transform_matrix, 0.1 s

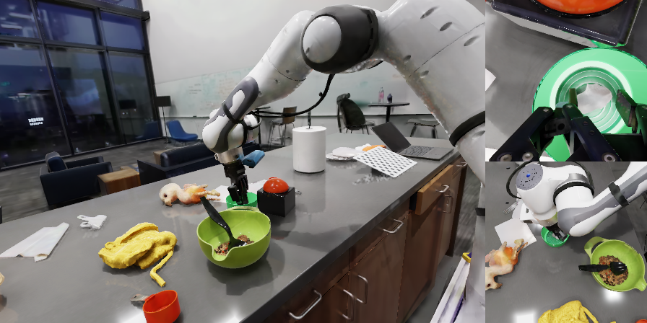R 652 -27 24, -15 -8 -99, -51 86 1, 48. Camera 27 487 397, 74 -62 -25, -66 -75 -8
matrix: -0.845 -0.514 -0.150 0.652 -0.507 0.858 -0.084 -0.027 0.172 0.005 -0.985 0.024; gripper: 0.048

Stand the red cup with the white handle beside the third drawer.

matrix: -0.844 -0.514 -0.151 0.657 -0.507 0.858 -0.085 -0.027 0.174 0.005 -0.985 0.045
